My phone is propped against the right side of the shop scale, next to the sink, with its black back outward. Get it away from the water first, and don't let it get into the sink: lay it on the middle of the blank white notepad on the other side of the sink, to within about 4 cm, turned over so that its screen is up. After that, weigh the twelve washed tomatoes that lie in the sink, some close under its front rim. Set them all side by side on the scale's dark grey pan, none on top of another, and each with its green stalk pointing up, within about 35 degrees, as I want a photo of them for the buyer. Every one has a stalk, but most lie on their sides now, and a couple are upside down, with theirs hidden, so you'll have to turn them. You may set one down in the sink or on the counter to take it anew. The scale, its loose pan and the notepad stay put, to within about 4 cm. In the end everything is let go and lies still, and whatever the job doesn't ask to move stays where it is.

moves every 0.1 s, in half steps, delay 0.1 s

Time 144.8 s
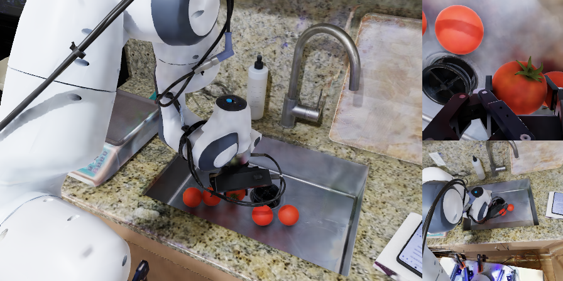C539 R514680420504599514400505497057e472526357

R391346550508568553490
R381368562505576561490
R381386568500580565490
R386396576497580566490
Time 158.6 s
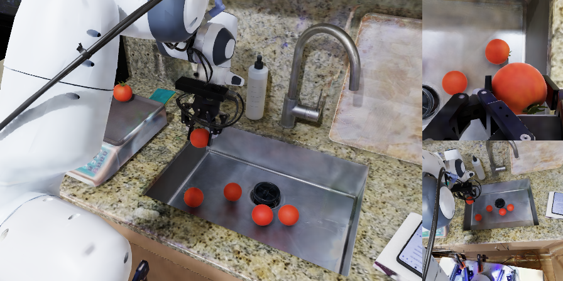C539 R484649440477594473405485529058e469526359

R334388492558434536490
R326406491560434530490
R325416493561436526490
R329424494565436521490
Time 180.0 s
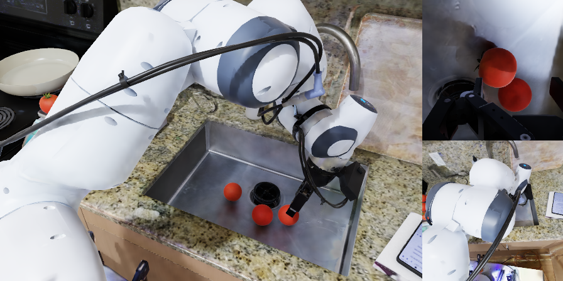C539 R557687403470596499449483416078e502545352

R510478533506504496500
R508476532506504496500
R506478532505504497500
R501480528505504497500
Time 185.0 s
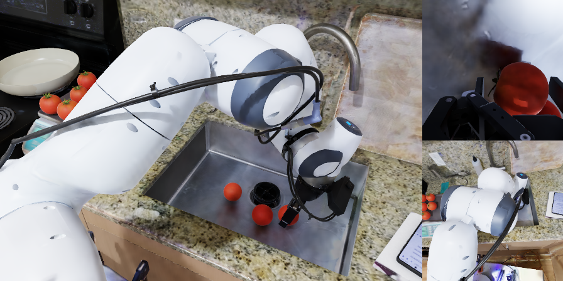C539 R555703407472596502447486416065e506555356

R499496497500500500460
R499496497500500500460
R499496497500500500460
R499496497500500500460
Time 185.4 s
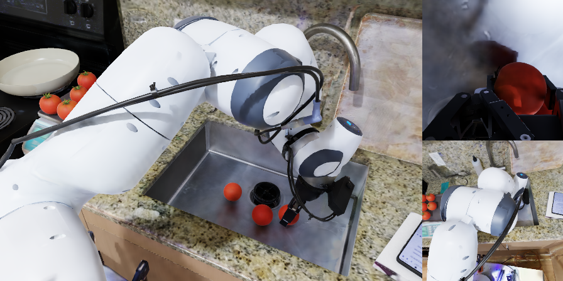C539 R555702407472596502447486416054e506554356

R499496497500500500460
R499498497
hold
hold
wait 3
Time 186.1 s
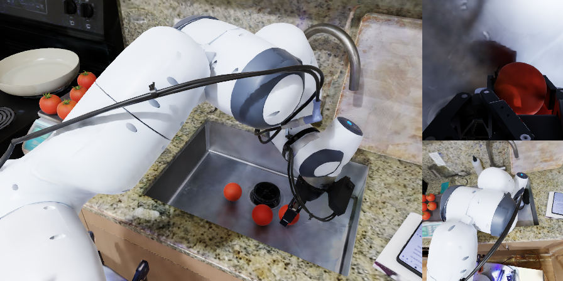C539 R555702407472596502447486416054e505554355

R500492500
R501484503
R504454487501490492490
R507430473502478486490
R504432430507454471490
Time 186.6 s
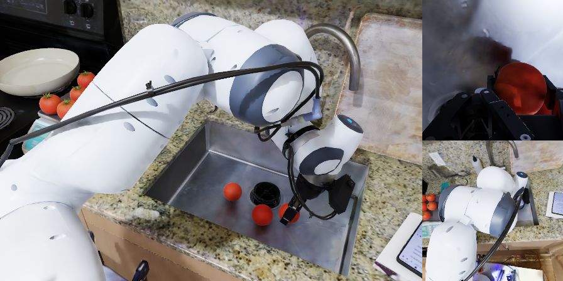C539 R555698406473596501450487414054e504550354

R501444395512434458490
R494464363517418449490
R489478349519410447490
R488518378519420456490
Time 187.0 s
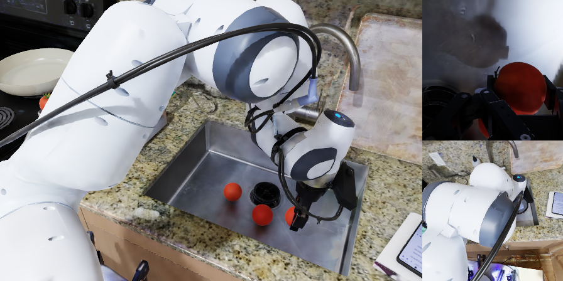C539 R557692391494600503482502402054e501539347

R490550415516434463490
R496560461512458477490
R502562494509474486490e546550494
R510550516505486491490
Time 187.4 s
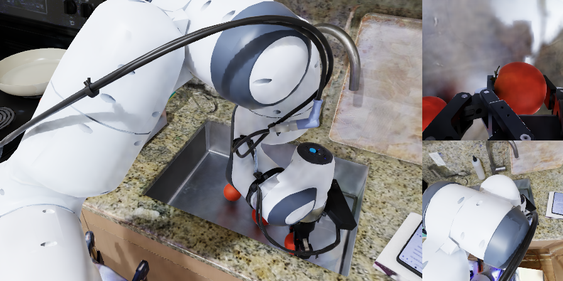C539 R554698378506599509509508401054e503537341

R517538520504494493490
R521526520504500495490
R525520519504502495490e521526501
R527516520504502495490
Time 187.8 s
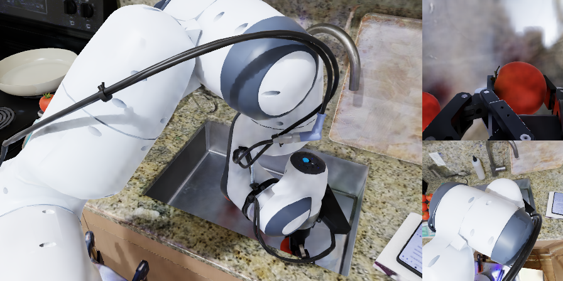C539 R553701379506599509513508401054e505539341

R526516517504502495490
R527518515504502495490
R524518516504502495490
R520518515
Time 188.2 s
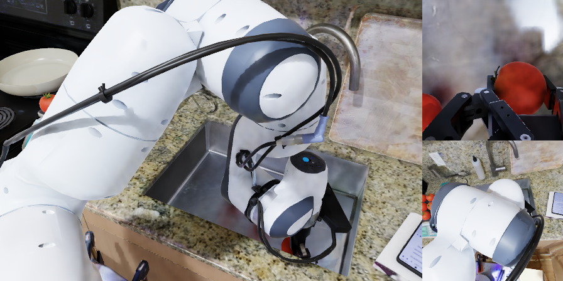C539 R554701379507599510513509401054e506540341

R514516509
R509510503
R506504500
R505500497
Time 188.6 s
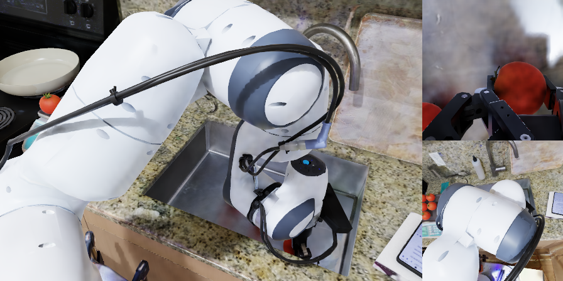C539 R555703381508599511513510401054e507542341

R503502497
hold
hold
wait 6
R499500497499500502520
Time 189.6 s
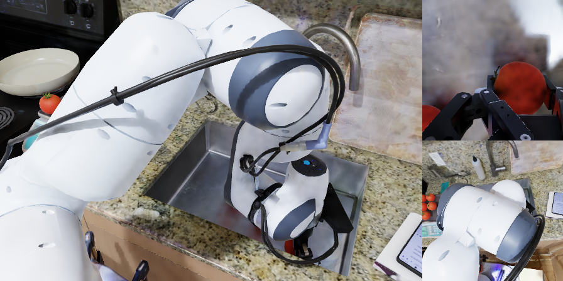C539 R556703381509599511513510401054e507542341

R498500499499500502520
R498500499499500502520
R497498501499500502513
R496496505
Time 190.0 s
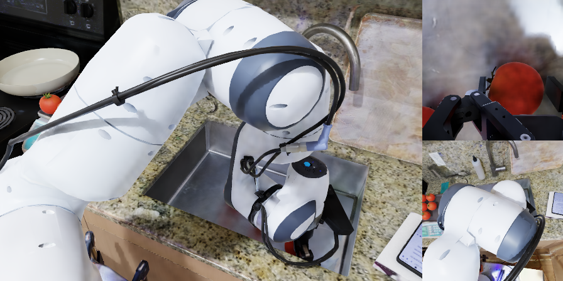C539 R556704380509599511512509401074e508543341

R497492508
R496492505
R496492505
R495494503
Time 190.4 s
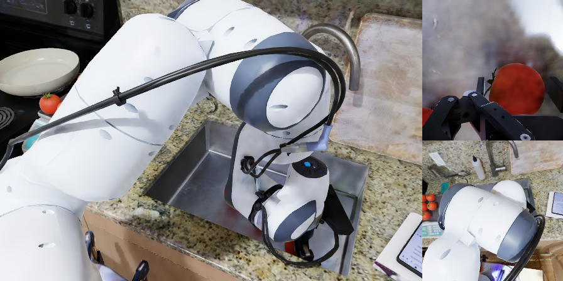C539 R556704380509599511513510401074e508543341

R496494501
R496494499
R499494497
R499486496
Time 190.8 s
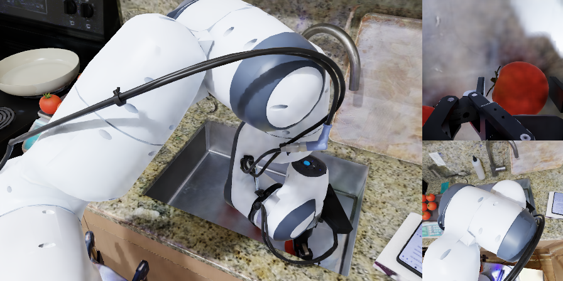C539 R556703381508599511513510401074e507542341

R499480496
R496452492497516508500
R493428489493532515500
R490416491484564522500
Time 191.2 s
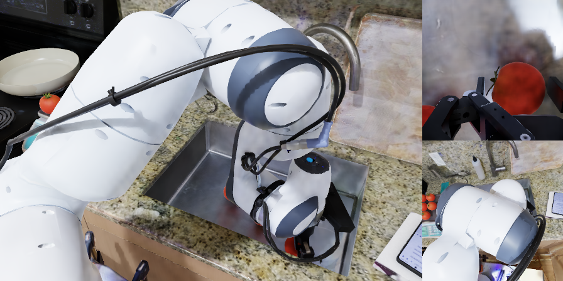C539 R556699380504600507504507400074e504538340

R490412492477588526500
R487426506467604523500
R490442518459610516500
R493458527453610503500
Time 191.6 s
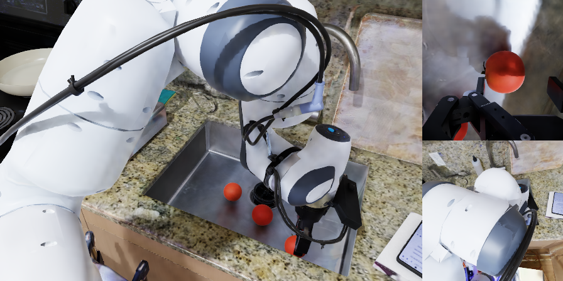C539 R555687378493600494462491408074e498533342

R498468531447610493500e464526583
R505474531444606479500e466536585
R514478528440602470500
R524490523436594458500
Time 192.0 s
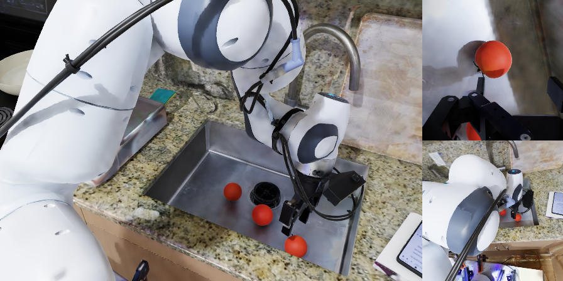C539 R552678383487594469417473452074e490534354

R530500523435588449500
R532524519438574444500
R533544515444564441500
R531558508457544452500
